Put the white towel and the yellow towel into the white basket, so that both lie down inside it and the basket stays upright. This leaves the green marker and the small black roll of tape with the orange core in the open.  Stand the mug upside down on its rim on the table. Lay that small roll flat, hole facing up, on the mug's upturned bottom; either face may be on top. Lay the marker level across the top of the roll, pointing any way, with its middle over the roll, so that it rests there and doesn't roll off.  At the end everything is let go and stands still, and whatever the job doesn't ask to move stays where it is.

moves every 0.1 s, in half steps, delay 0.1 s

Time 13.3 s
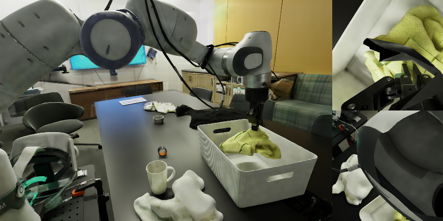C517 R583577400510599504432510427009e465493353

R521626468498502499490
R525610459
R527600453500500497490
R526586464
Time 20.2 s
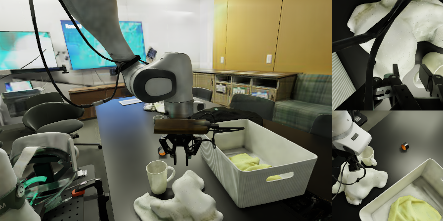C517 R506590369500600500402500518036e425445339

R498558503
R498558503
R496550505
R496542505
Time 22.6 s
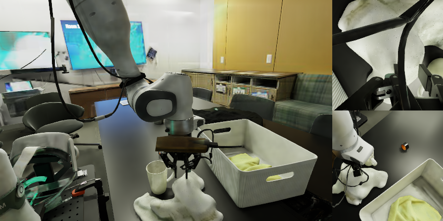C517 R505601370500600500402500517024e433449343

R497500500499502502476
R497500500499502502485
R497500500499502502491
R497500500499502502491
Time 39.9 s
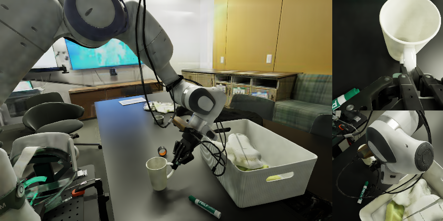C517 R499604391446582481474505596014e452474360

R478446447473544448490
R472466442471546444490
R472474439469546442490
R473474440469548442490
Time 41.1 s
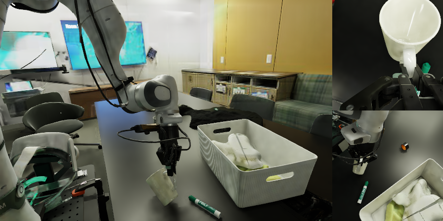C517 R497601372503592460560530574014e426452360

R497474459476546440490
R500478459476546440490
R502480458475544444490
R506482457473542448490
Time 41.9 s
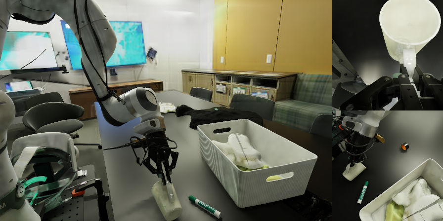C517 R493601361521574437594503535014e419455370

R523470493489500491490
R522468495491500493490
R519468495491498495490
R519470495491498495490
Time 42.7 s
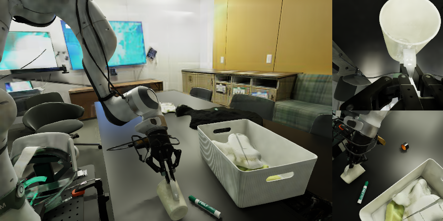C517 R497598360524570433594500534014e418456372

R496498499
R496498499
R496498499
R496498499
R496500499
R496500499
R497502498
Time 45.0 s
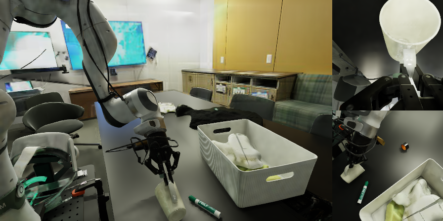C517 R495600360524571433594501535014e418457372

R505524509
R505524509
R504522508
R505516507
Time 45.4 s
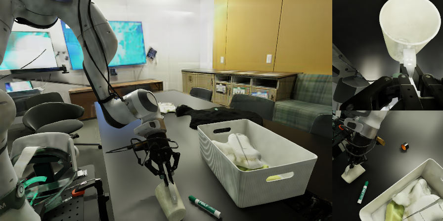C517 R495601360524571434594501535014e419457373

R505508507
R505502504
hold
hold
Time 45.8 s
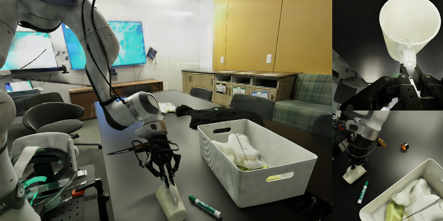C517 R496603361524571434594500534014e419459375

R498496499
R497496498
R497496498
R497496498
R497496498
R497496498
R497496498
R497496498502500501514
R497496498502500501513
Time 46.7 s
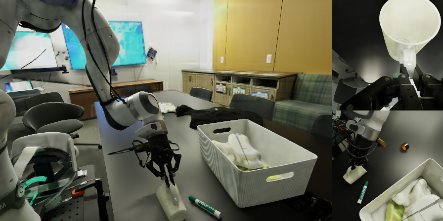C517 R496603361524571434594500534014e419459374

R497498498513500506513
R498500496525498510506
R497504495543498516500
R496506492557500522500
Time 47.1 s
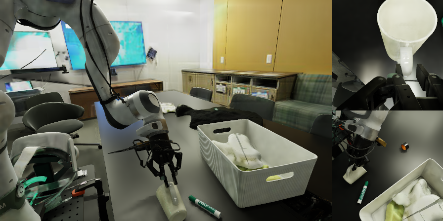C517 R497603361523576438594500534027e420457371

R493506489565500524500
R491504493568500524500
R488502498570498525500
R486502504568498524500
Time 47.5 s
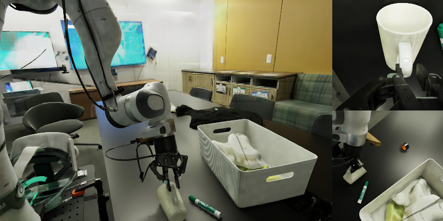C517 R498604359510595469594501533027e426451355

R488502506567498522500
R492504504566498519500
R493506502566498519500
R494510501566498519500
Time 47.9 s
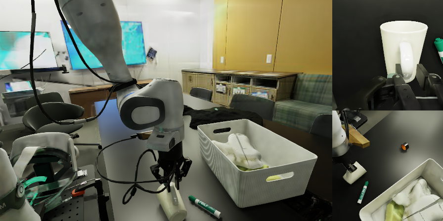C517 R498604359499600499594501533027e430448342

R493512502567498522500
R495514506567496525500
R502514514568498526500
R505520519568498526500
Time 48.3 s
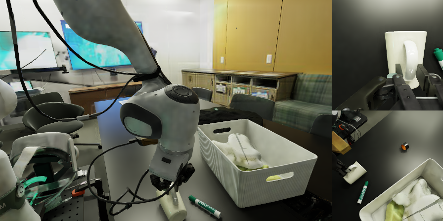C517 R496602356488593536594499534027e435449328

R507528521567500528500
R508532522567500528500
R509534520557500525500
R509536520547502522500
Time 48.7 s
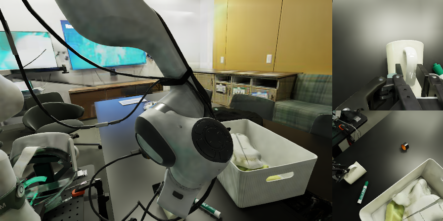C517 R496602356479577560594498535027e441453320

R508534522530502516500
R505528522518502512500
R503522522510500510500
R500518523505500509500
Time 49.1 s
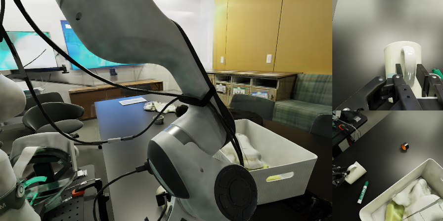C517 R497604356476566571594497535027e448459314

R499516520504502508500
R496518518504502508500
R496518512503502510500
R498516509501502508500
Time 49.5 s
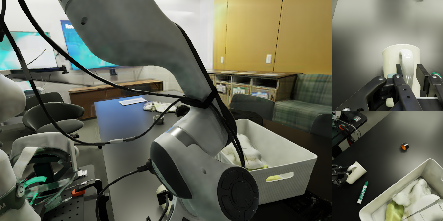C517 R497604358475565572594498535027e449460314

R502510504
R502504501
hold
R498496499
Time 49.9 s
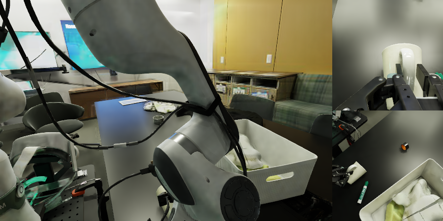C517 R497606359474564573594500534027e451463314

R497494498
R497496498
R497496495
R497496495
R497496495
R495496496
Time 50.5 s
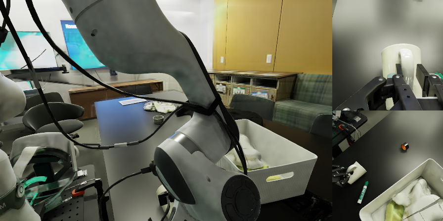C517 R497606359474564572594501534027e452463314

R497496498
R496496499
R494498498
R494500498
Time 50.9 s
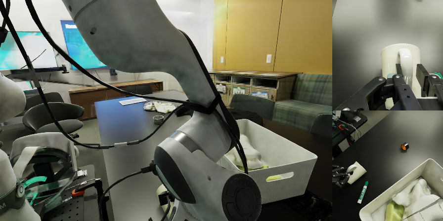C517 R498606359474564572594500534027e451462314

R494500498
R494500498
R496500499
hold
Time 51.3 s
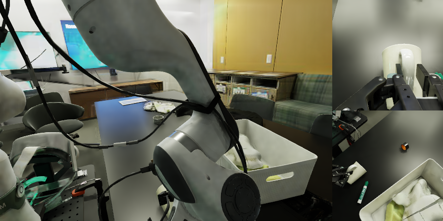C517 R497606359473564572594501534027e451462314

hold
hold
hold
R502500501501500498472
R502500501501500498472
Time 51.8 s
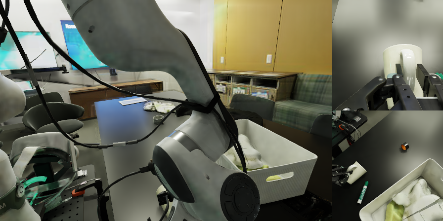C517 R497606359473564572594501534025e451462314

R502500501501500498475
R502500501501500498484
R502500501501500498486
R502500501501500498486
R497486513487500494486
R493472522472500488490
R486462543449500480490
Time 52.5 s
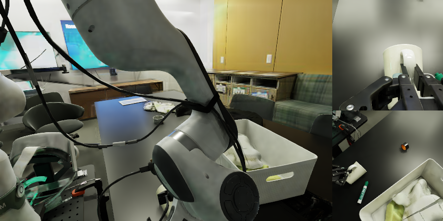C517 R497605359474565571594500535014e449461316

R480454558432502474490
R474456568421502471490
R467460571418502468490
R466472565421502468490
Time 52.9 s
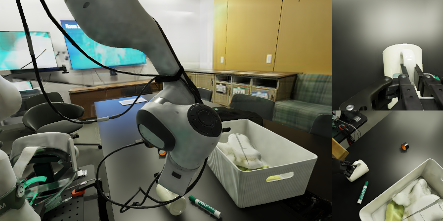C517 R495602367481586547593502536014e439451327

R476480543444504474490
R487488533452504477490
R498492516464506481490
R505498517461506482490
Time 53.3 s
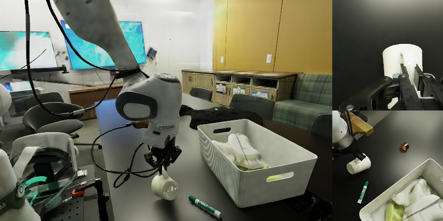C517 R489600377492599513593503537014e428446339

R506498525467506481490
R500502541461504479490
R503502541468504479490
R502512552456502478490
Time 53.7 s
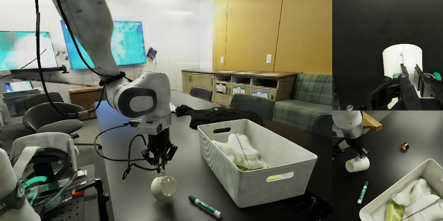C517 R487600379499600495593502535014e425446344

R502524558443502475490
R505538565430502472490
R507548572425502469490
R512560571425500469490
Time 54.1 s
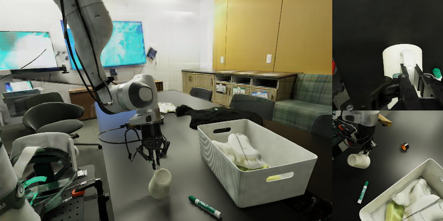C517 R482603386511592463594502534014e423451358

R519568563425500469490
R525570548439500474490
R530566536451500479490
R533556523468498485490e492598596
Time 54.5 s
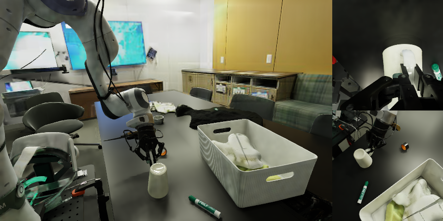C517 R480609392521576439594501534014e423462375

R532542515482498491490e489572568
R525524510489500494490
R513512510494502498490
R506506512
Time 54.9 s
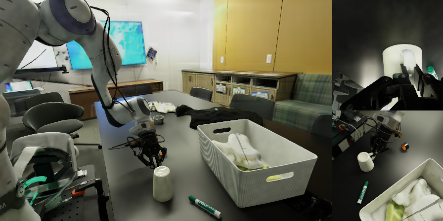C517 R484615393526569432594499535014e422471385

R501504511
R498504509
R497506508
R497506508
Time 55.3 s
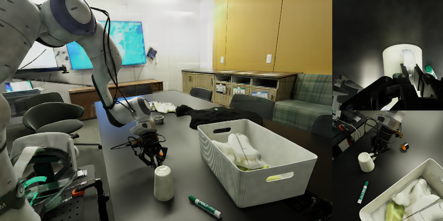C517 R484615394526569432594499534014e422472385

R499506504
R500504503
hold
hold
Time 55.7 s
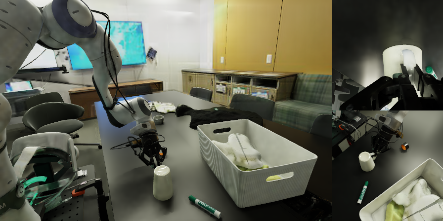C517 R484616395525568431594499534014e422473387

hold
hold
hold
hold
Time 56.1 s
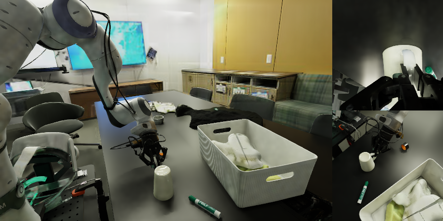C517 R484616395525568431594500534014e422474387

R500500500502500501540
R500500500502500501540
R499500502502500501540
R497500500502500501540
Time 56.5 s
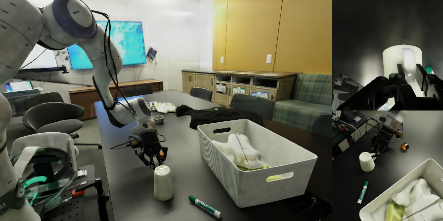C517 R484616395525568431594500534028e421474387

R489472524502500501540e475488503
R481446546502500501534e464476497
R480424573518500507525
R478414592535500510516
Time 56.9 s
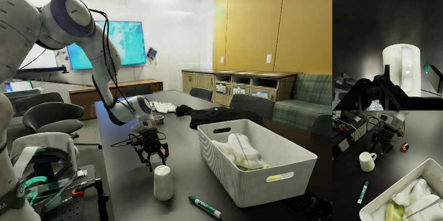C517 R483613398524569432594501534062e420472386

R489434581555500518508
R500460564568502524500
R507486546578502527500
R507500533580502528500
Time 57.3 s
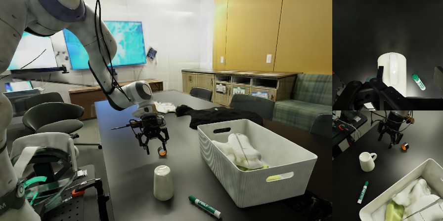C517 R483604413518585451594500534074e419463379

R504502534581502526500
R500500538581502526500
R498496544581502524500
R501494544579502522500
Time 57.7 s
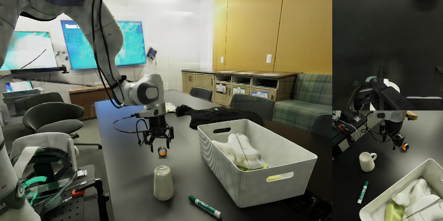C517 R486605421500600495595502533074e429457364

R506492543578502521500
R510494542576504520500
R516496544576504520500
R519504546575506521500
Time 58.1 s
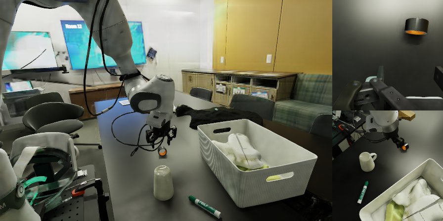C517 R486602428486592536594501533074e442459349

R516532556569506519500e635602388
R516554569563506520500e637636402
R511570570543506514500
R503576567527506511500
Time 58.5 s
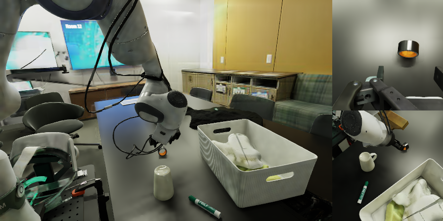C517 R488604432479577560594500533074e455467336

R503558551513506506500
R504534537504508501500
R507516523500508500500
R507506513498506499500
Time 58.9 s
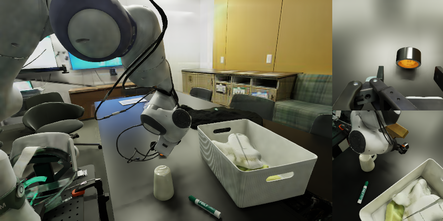C517 R487612439476570568594500533074e464479332

R506504505496506499500
R505508504496506499500
R502508501497506500500
R499508502
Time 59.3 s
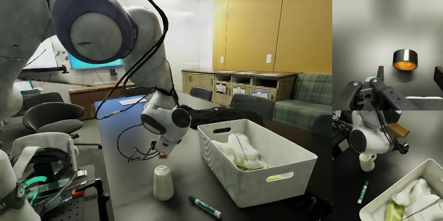C517 R488612439478570568595499531074e465480332

R497506500
R497504500
hold
hold
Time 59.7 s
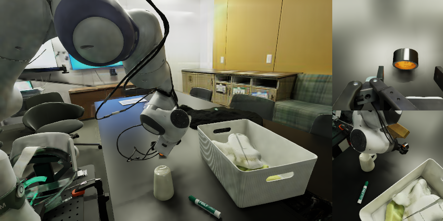C517 R488612439479570568595500530074e465480333

hold
hold
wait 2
R498514512500510500500
R497528523500520500500
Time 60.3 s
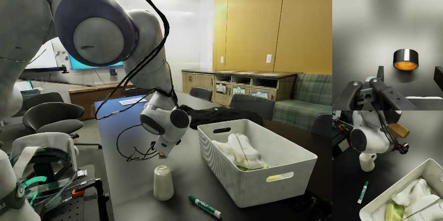C517 R488612440479571568596500529074e465481333

R491540534500520500500
R487548538503514500500
R492548539503508500500
R500546538
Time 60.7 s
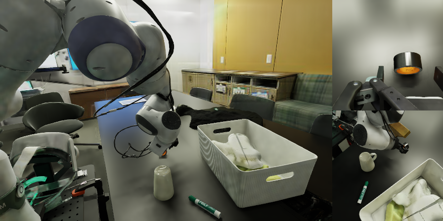C517 R486617444485572568598501520074e468487334

R505538535
R506530531
R507520521
R507512513
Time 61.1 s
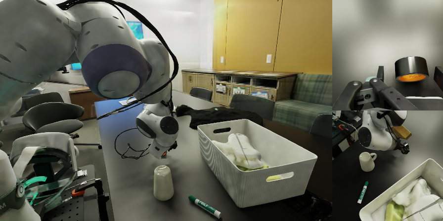C517 R485622448486571569598502518074e470494335

R508508506
R508504503
R506504502
R504504501
